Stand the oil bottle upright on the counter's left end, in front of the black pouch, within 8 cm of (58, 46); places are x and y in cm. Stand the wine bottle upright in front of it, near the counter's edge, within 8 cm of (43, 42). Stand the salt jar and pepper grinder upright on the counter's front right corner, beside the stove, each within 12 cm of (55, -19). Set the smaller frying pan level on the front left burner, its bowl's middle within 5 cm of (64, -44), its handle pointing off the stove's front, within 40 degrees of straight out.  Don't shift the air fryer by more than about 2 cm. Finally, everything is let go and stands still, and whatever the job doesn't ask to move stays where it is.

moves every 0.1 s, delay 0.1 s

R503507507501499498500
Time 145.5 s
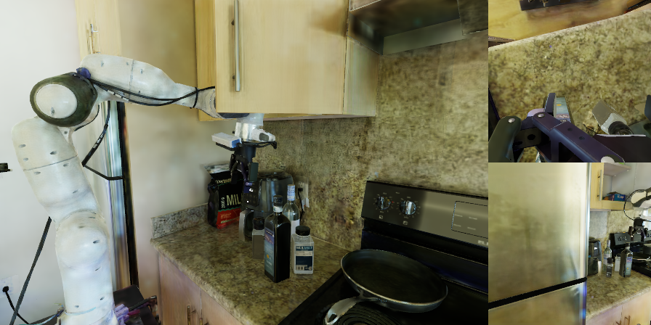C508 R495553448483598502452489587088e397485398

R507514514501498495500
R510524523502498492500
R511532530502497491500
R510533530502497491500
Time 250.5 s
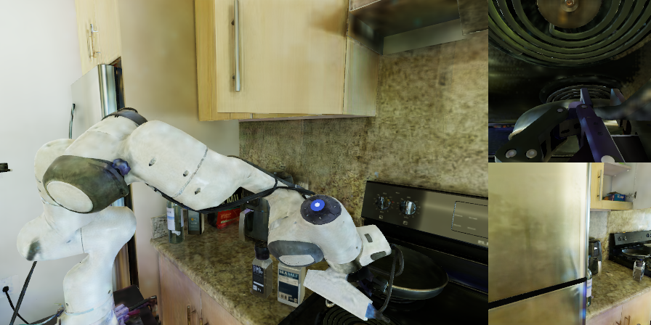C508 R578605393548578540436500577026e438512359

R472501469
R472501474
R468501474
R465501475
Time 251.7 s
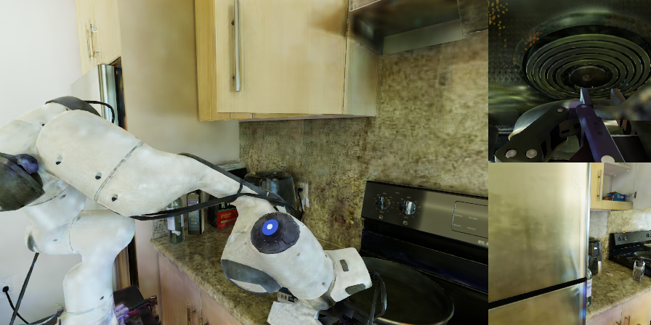C508 R555604366551577537439502579026e416508349

R463502479
R466502483502499502490
R466503482503499502490
R468503483503499502490
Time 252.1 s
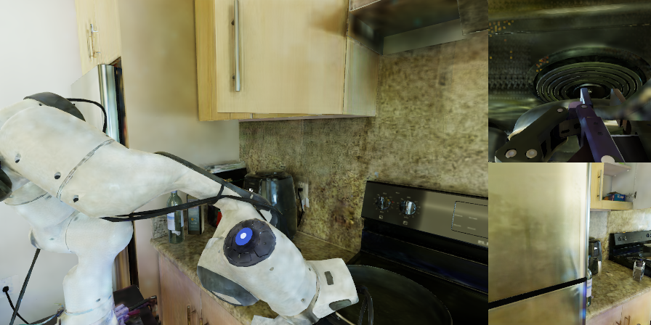C508 R546605357551578536440502580026e408506348

R475502491503498501490
R481506496503498501490
R485510500503498501490
R490516505503497501490
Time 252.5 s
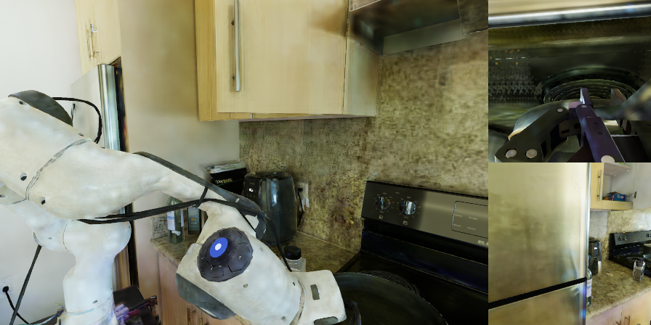C508 R539605350551578535441502581026e402506347

R493519507503497501490
R496520507503497500490
R498519507503498500490
R501518508503498499490
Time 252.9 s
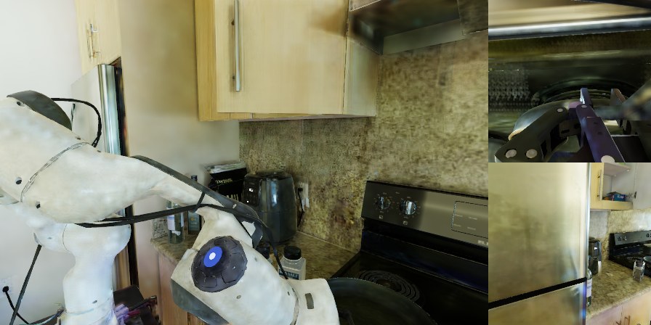C508 R536609350550579535440501580026e402506347

R503517508503498499490
R504517509503498499490
R504517508504498499490
R504516508504498499490
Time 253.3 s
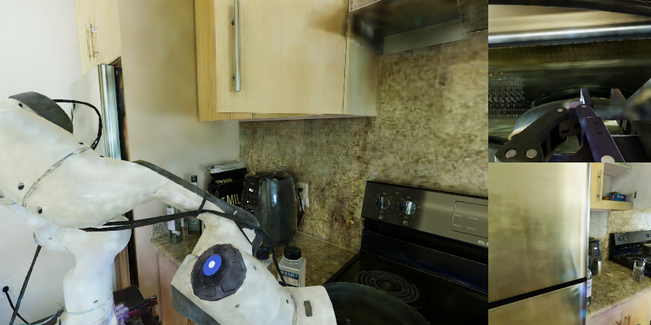C508 R536612350549580535441501580026e403507346

R503514508503498499490
R503513507503498499490
R502512507503498499490
R501511507503498499490
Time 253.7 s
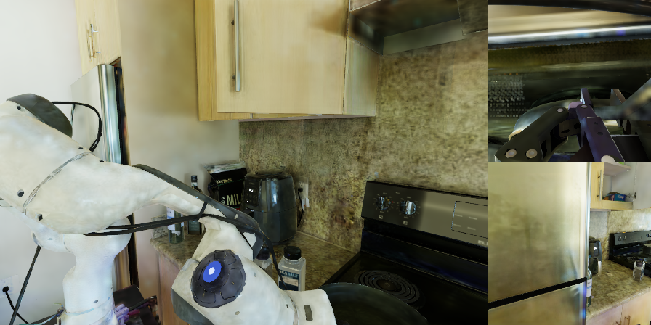C508 R537613350550579536441501581026e403508345

R501511507502498500490
R501510507502498500490
R501509507502498500490
R500508506
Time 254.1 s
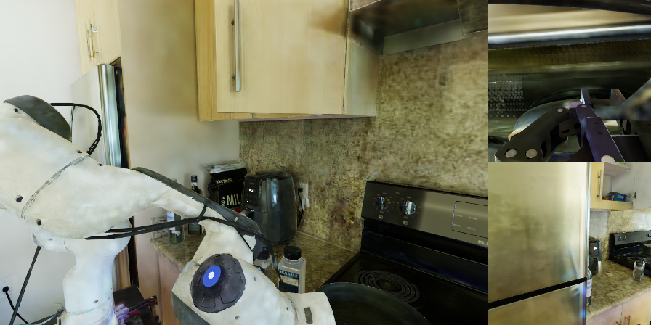C508 R537614351551578537441501580026e403509344

R499506503
R499503501
R498501500
R498501500
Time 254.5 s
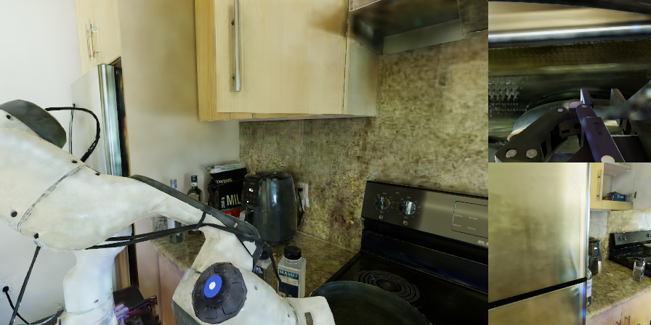C508 R538615352551577539439500580025e403511342

R497501500
R497501500
R497501500
R497501500
R497501500
R497501500
R497501500
